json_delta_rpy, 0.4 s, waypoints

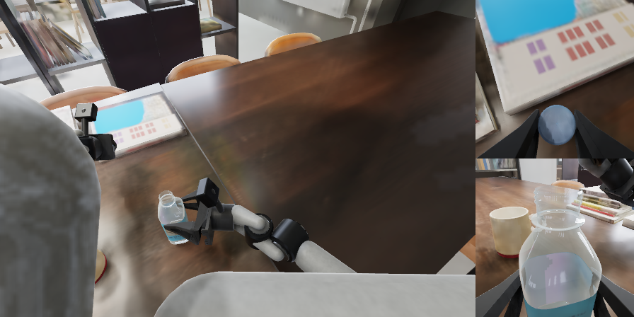R 331 206 95, 6 100 -5, 100 -6 0, 56. L 555 440 91, 77 7 -64, 10 -100 1, 30. Base. Camera 64 60 552, 69 1 -72, 1 -100 0

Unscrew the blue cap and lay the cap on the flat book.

{"right": {"grip": 0.17}, "left": {"position": {"x": 17.3, "y": 18.5, "z": -13.4}, "rotation": {"roll": 0.0, "pitch": 0.3, "yaw": 3.7}, "grip": 0.21}, "base": {"forward": -0.1, "left": 0.0, "turn_left": 0.0}}
